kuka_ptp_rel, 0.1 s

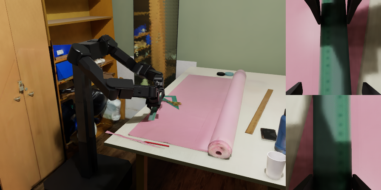R joints -61 21 73 -58 -46 63 42, 483 -47 76, -9 47 -88, 98 18 0, 40. L joints 44 -29 -52 77 49 -46 -47, 466 57 97, 13 -67 -73, -99 -17 -1, 63. Camera 996 -1663 796, -33 88 -34, 94 35 0

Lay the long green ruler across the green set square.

R: GRIP(37.1)
L: PTP_REL {A1 -0.12, A2 0.33, A3 -0.06, A4 -0.44, A5 -0.55, A6 0.02, A7 0.34}
L: GRIP(64.2)
